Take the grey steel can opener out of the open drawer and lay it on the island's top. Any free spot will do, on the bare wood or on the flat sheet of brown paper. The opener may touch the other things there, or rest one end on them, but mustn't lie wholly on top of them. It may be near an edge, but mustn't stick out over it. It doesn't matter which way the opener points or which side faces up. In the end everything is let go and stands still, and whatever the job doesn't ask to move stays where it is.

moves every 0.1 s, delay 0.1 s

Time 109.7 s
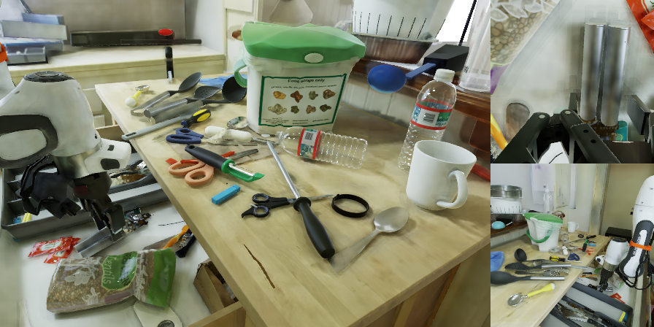C528 R432623391510599508421503561056e390461356

R505510506
R505510506
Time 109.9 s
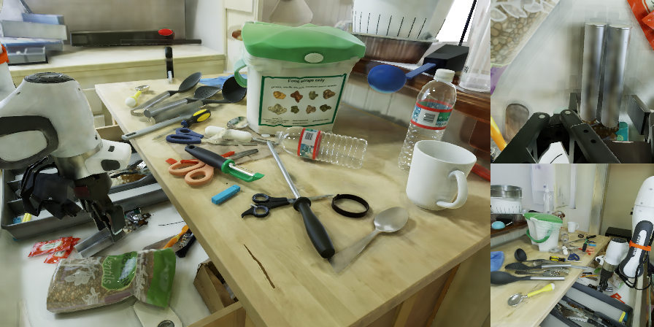C528 R432623391510599508421503561056e391462356

R504509505
R502507504
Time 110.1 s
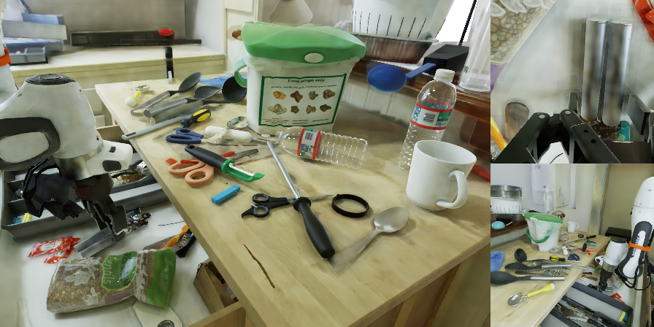C528 R433624392510599509421503561056e391463357

R501504503
R499501502
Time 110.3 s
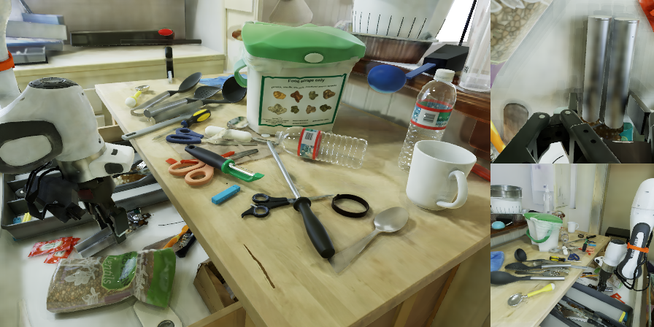C528 R433626392510599509421503561056e393464358

hold
R499498500
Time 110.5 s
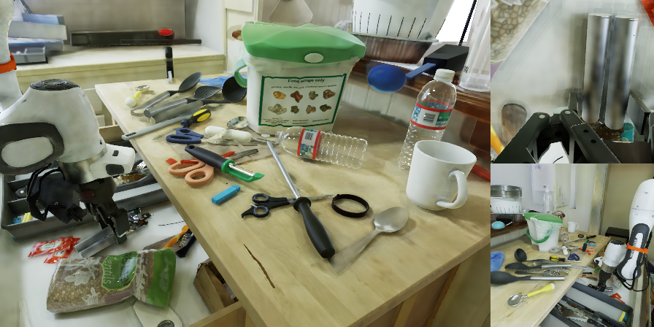C528 R433626392510599509421503561056e393464358

R499498499
R499498499
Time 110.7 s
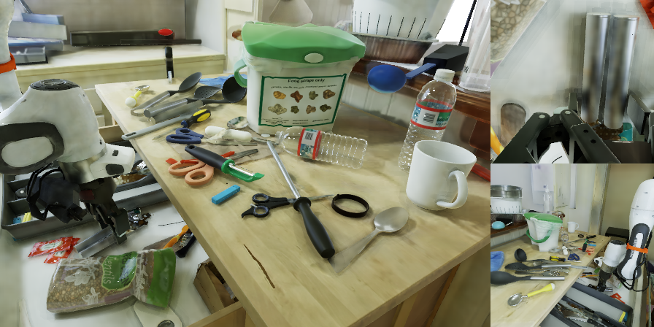C528 R433626393510599509421502561056e393464358

R499498499
R499498499
R499498499
R499498499
R499498499
R499498499
R499498499
R499498499
R499498499
R499498499
R499498499
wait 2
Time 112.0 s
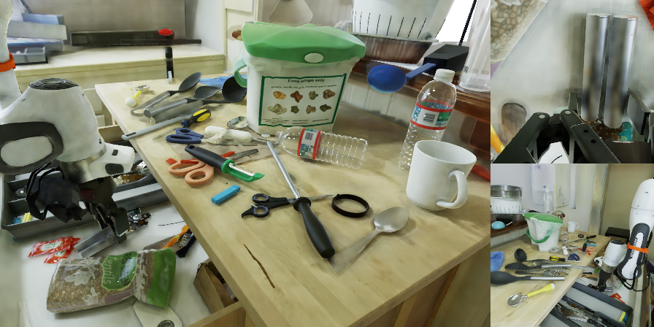C528 R433626392510599509421503561056e393464358

hold
hold
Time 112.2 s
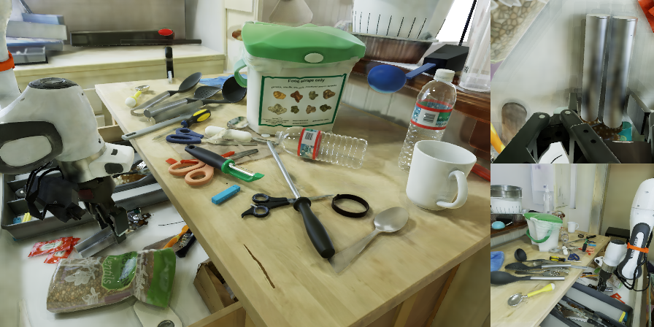C528 R433626392510599509421503561056e393464358

hold
R500501500500500500460
R500501500500500500460
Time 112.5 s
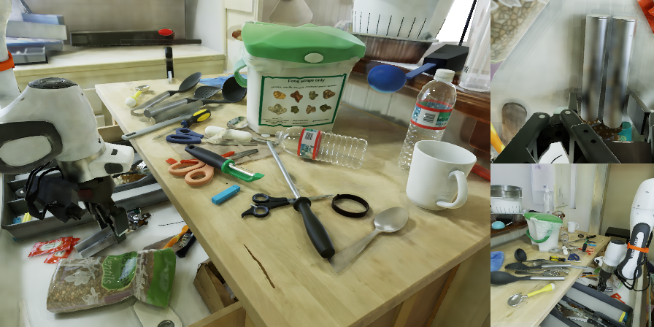C528 R433625392510599509421503561054e393464358

R500501500500500500460
R500501500500500500460
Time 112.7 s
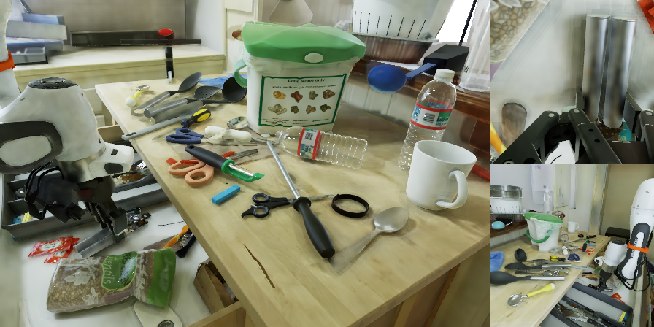C528 R433625392510599509421503561040e393464358

R500501500500500500462
R500501500500500500462
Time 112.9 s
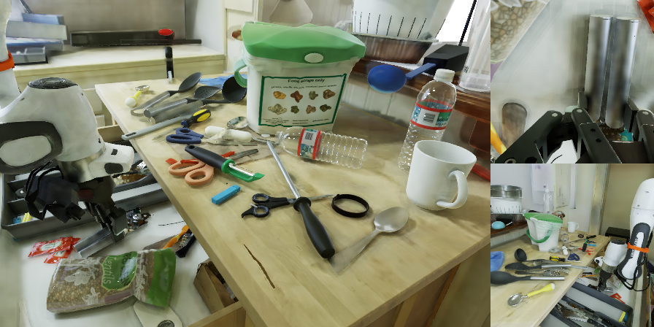C528 R433625392510599509421503561038e393464358

R500501500500500500462
hold
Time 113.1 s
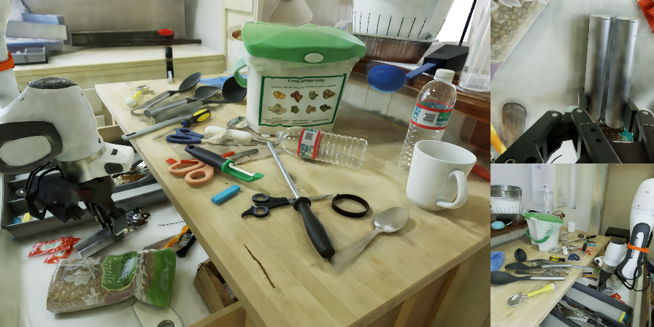C528 R433625392510599509421503561038e393464358

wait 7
R499495500
R499489499
R497478497500499500490
R496468496
R496457492499497500490
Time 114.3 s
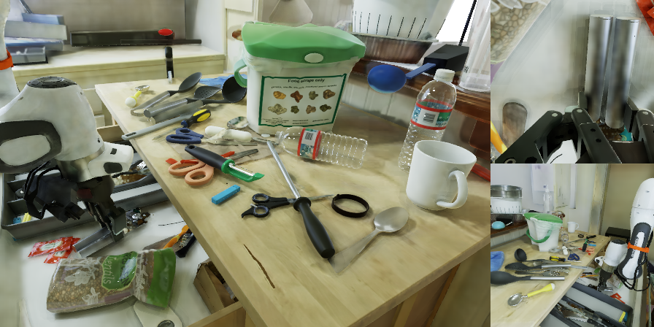C528 R433624392510599509421503561038e392463357

R496449488498496500490
R496448484498494500490
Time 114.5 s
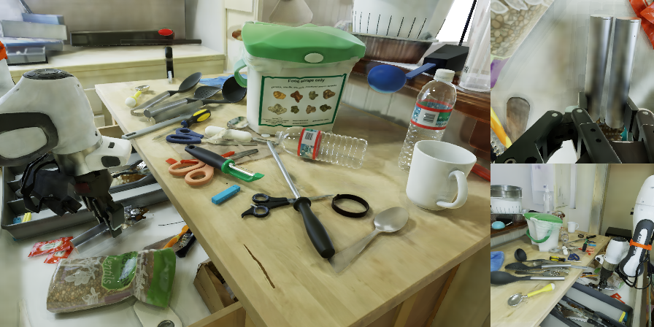C528 R432620392510599509421502561038e389460354

R496450481497493500490
R496457481497492501490
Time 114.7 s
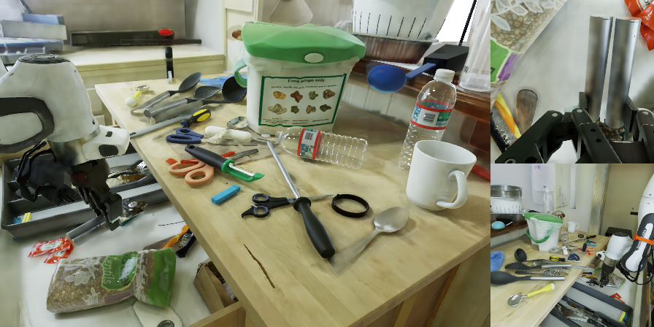C528 R432614390510599508420503560038e384455350

R496464483498493501490
R497475489499494500490
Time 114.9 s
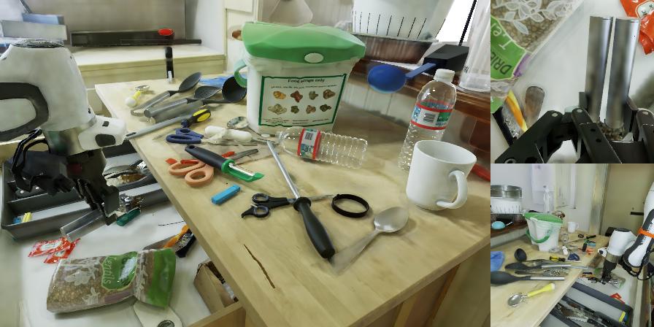C528 R432609387509599507418503558038e379452345

R498483493499496500490
R499489495
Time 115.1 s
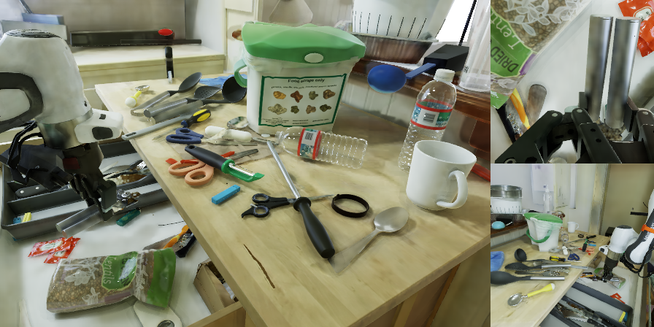C528 R431606386509599507417503556038e376450343

R501492496
R502493497
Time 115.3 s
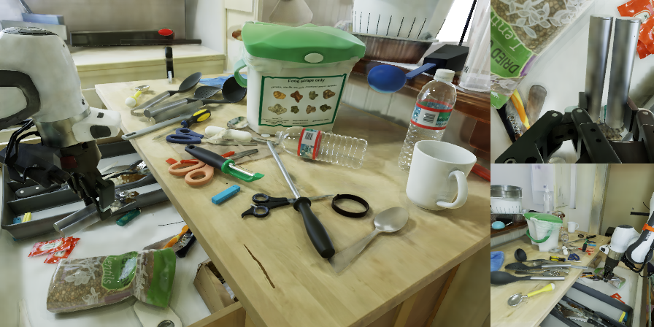C528 R431606385509599507417503555038e375450342

R502492498
R502492499
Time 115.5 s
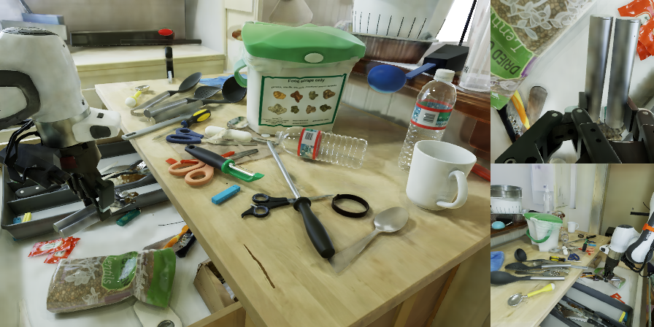C528 R431606385509599507417503555038e375450342

R501494501
R500496502
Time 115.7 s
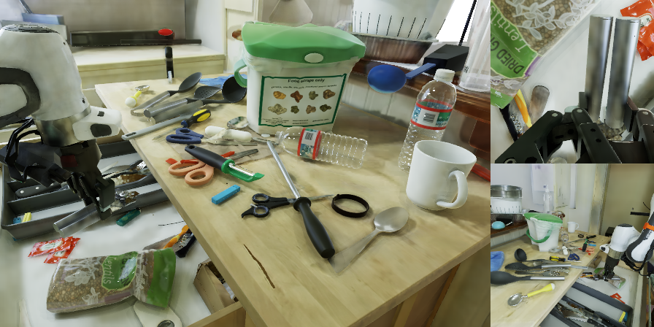C528 R432604384509599507416504555038e374449341

R499499502
hold
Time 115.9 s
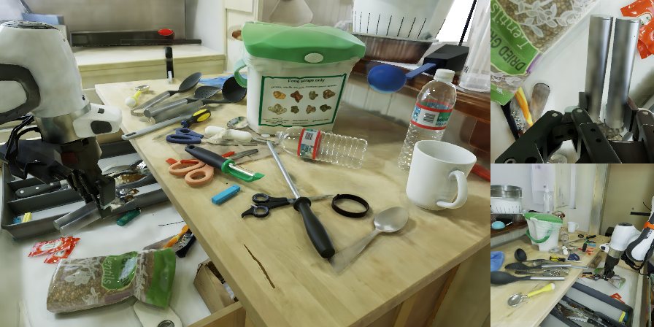C528 R432603385509599507416504554038e373449340

R499502500
R500502499
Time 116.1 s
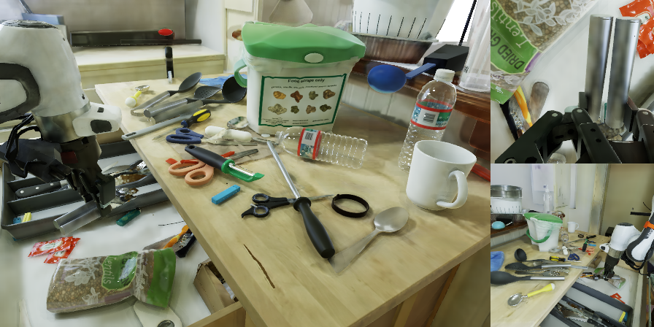C528 R431603385509599507416504554038e373449340

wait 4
R504500494499498501490
R508498487498496501490
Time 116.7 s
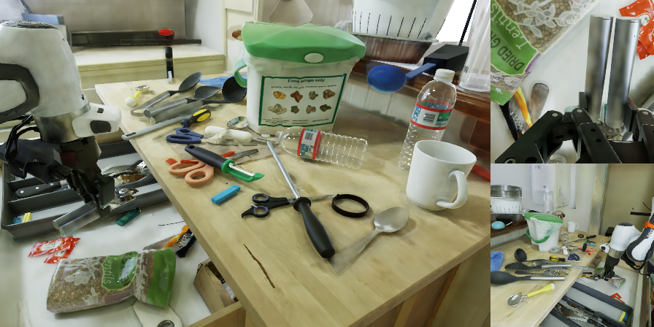C528 R431603385509599507416504554038e373449340

R515495476497492503490
R521491468496490504490
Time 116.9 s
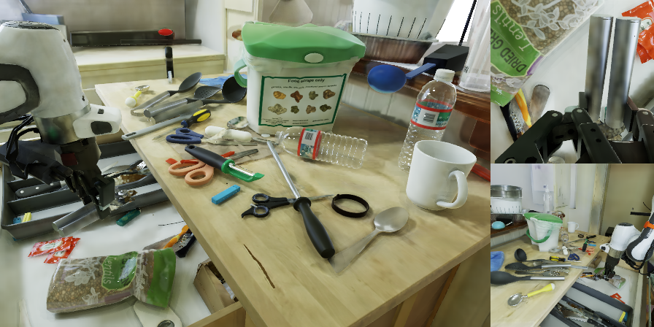C528 R432604383508600506414504551038e373449340

R529484457496487505490
R534478450496484506490
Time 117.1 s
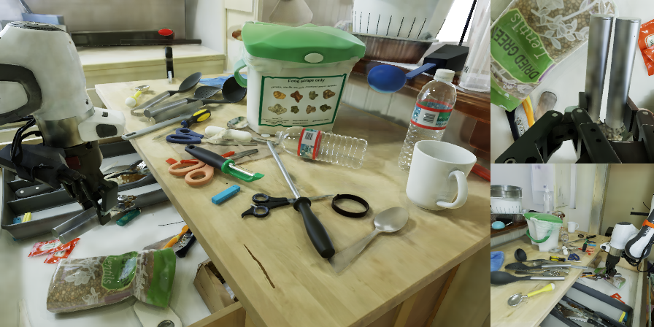C528 R434603378505600503411503546038e374448338

R537473445497482507490
R537469443497481508490
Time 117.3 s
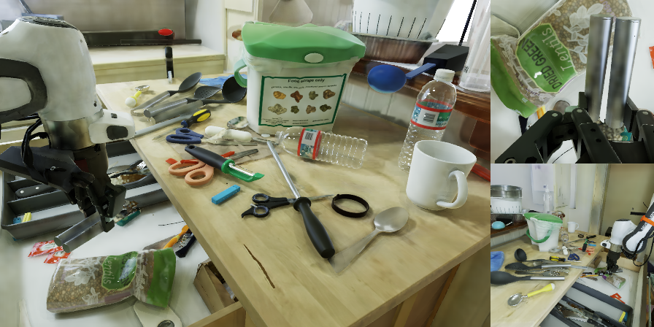C528 R439601370502600501407501538038e373448335

R538466443499480507490
R538464443500479507490
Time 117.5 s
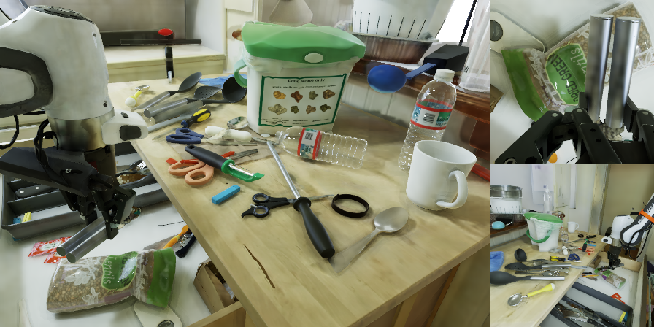C528 R444597360497600499404498529038e372447331

R540461444500479507490
R541459444501478506490
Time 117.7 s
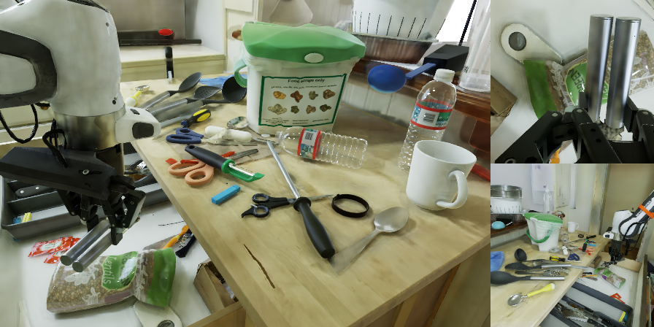C528 R449592352493600499402494518038e371446328

R545457447502478505490
R548456449502478504490
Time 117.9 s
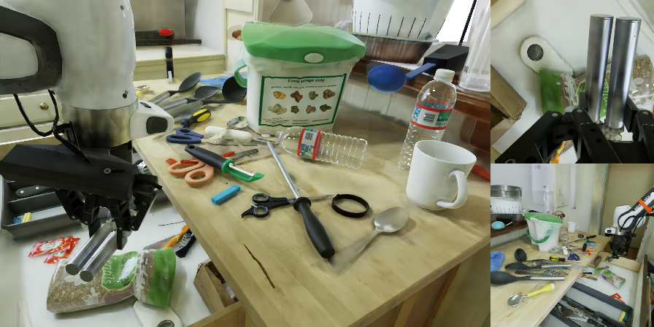C528 R454586343490600499401490507038e370446326

R553456455503479503490
R558457459503479502490
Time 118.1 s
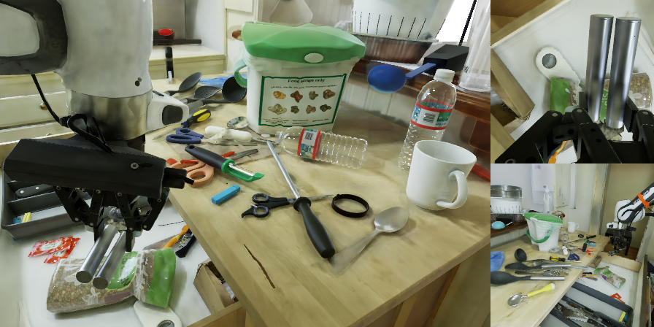C528 R460579335488599499401488496038e370446324

R567464468503479500490
R575472476504479499490
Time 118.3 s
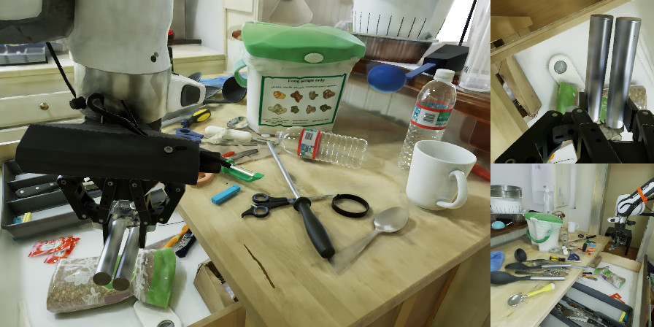C528 R468572329489599500402489485038e371446323

R582487488505480498490
R588501497506481497490
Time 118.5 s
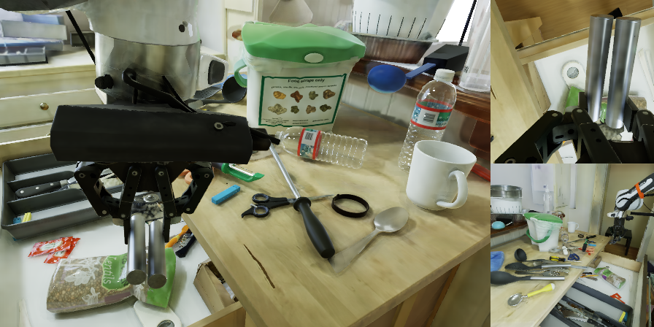C528 R477566324491600501404491474038e375448324

R585516504507483497490
R580527507507485498490
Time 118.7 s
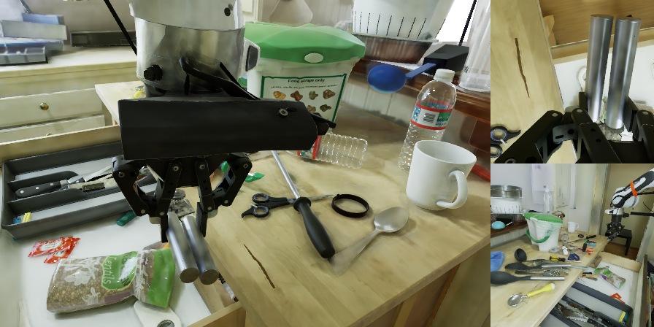C528 R488564323493600503407495465038e382450326

R567534509507488499490
R557535510507490499490
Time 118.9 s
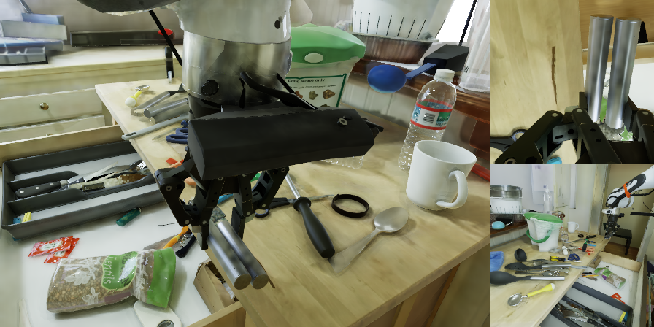C528 R498566323495600505410497457038e390454328

R545532509507492499490
R537527509507494499490
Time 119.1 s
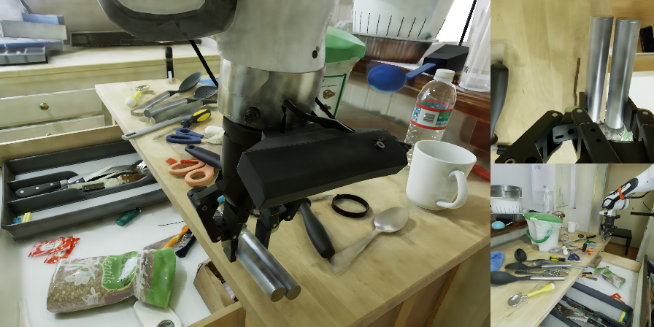C528 R504570324495600507412499453038e397458329

R529521508506496499490
R523517508506498500490
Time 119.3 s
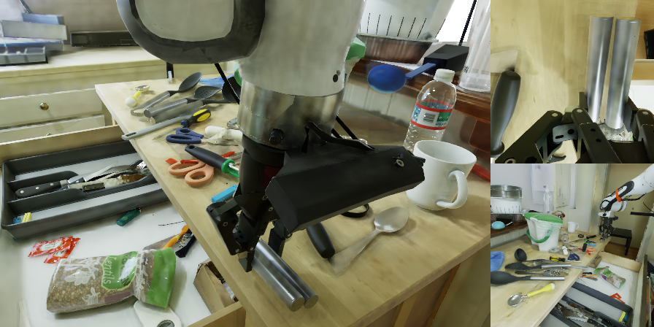C528 R508574324495600508414500450038e401461330

R518514508505499500490
R515512508505499500490
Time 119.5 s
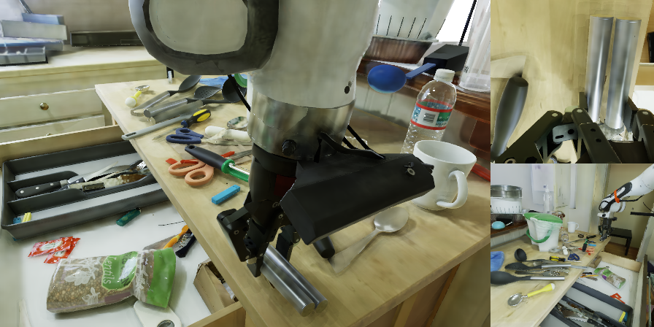C528 R511575324495599509414501449038e404463330

R512511508504499500490
R510509508504500500490
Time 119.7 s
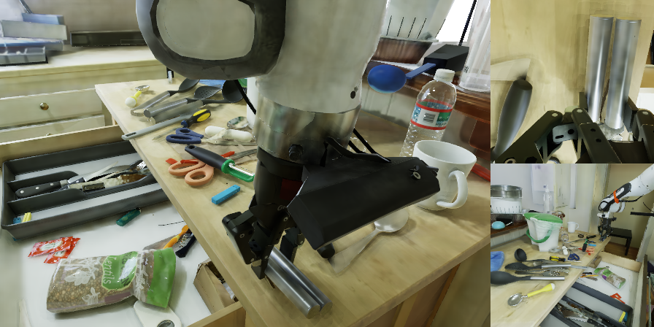C528 R512576324496599510415501448038e404463330

R508509508504500501490
R507508508504501501490
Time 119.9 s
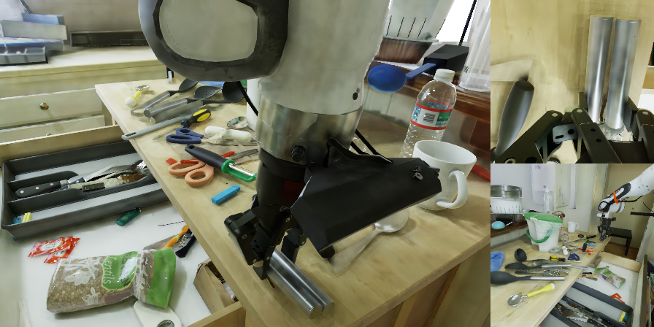C528 R512576324496599510415501448038e405464330

R507509508504501501490
R507509507504501500490
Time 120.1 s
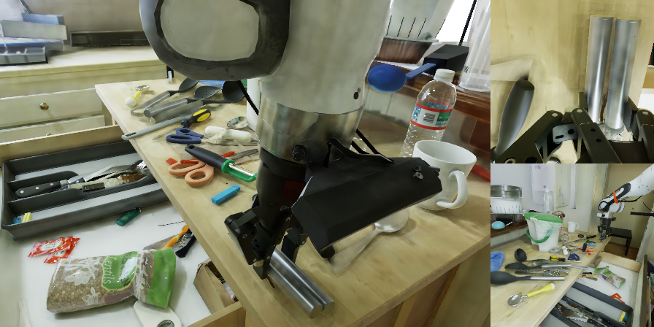C528 R512576324495599510415501448038e405464330

R507508505503500500490
R505506503
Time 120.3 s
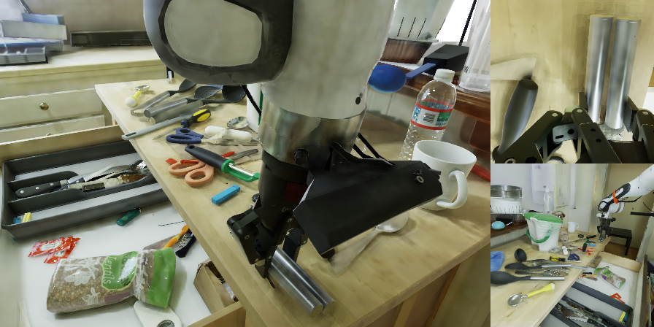C528 R513577326495599512415502448038e406465329

R503503502
hold
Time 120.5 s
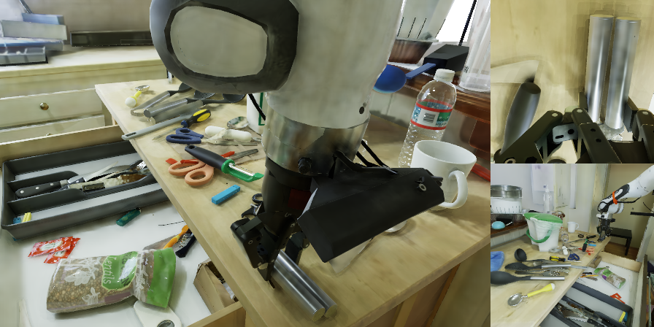C528 R514578326495599513415503448038e407465329

hold
hold
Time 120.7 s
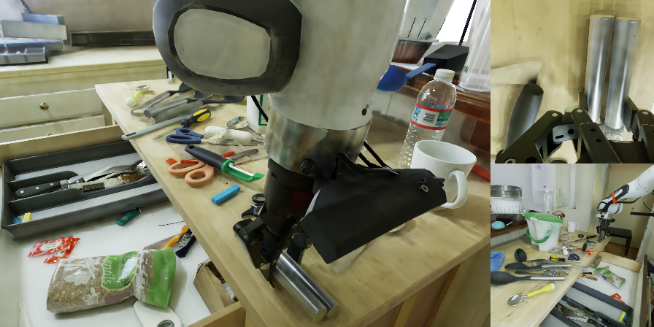C528 R514578326495599513415503448038e407466329

hold
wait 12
R499499499500500500524
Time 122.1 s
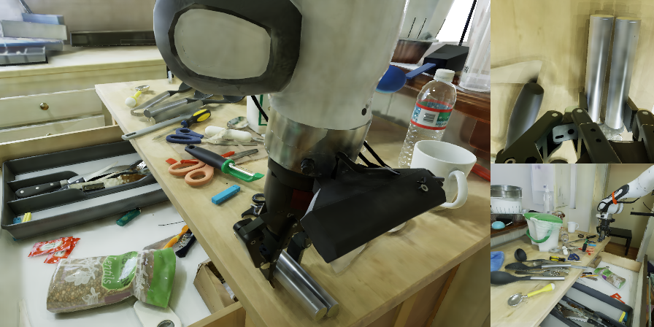C528 R514578326495599513415503448038e407466329

R499499499500500500524
R499499499500500500524
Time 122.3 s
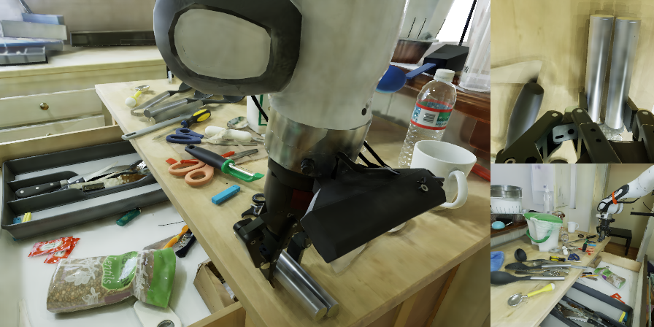C528 R514578326495599513415503448041e407466329

R498499499500500500517
R498491499500500501509
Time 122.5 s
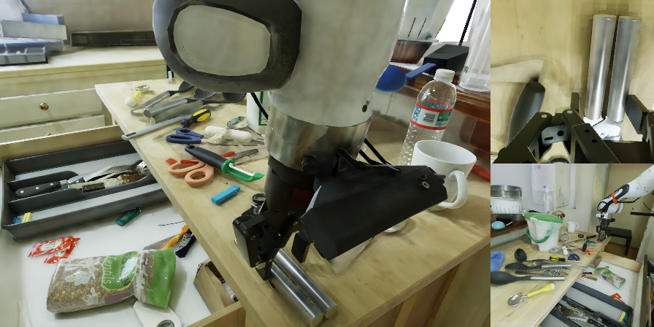C528 R514577326496599513415503448057e407465329

R498483498
R500464497
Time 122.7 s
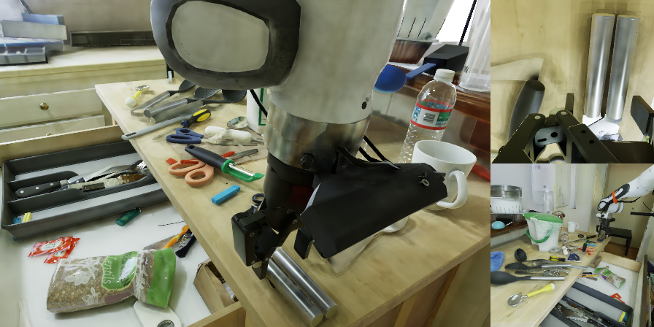C528 R514576326496599514415503448062e406465329

R501449496
R503442495
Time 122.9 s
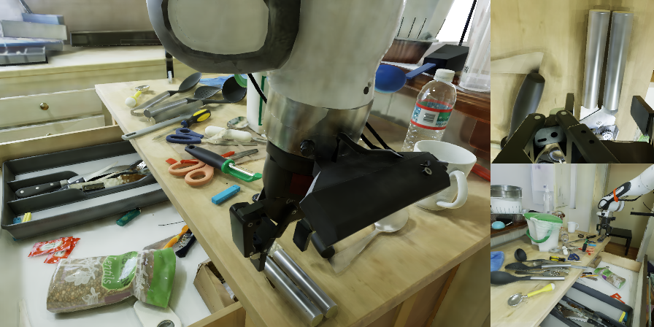C528 R514572326495599515415504448062e405464328

R503443494
R503457494497501501500
